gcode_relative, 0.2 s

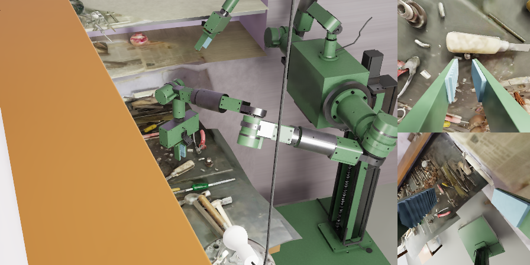R 342 -396 280, 56 -1 -83, -53 -77 -35, 86. L 529 -7 53, -1 1 -100, 85 53 0, 21. Camera 860 1476 1220, -21 -79 -58, -97 26 0

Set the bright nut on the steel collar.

T1 G91 G1 X0.0 Y0.0 Z0.0 A0.0 B0.0 C0.0 S85.3
T2 G91 G1 X6.4 Y0.2 Z-14.3 A-0.1 B-0.5 C0.0 S21.0
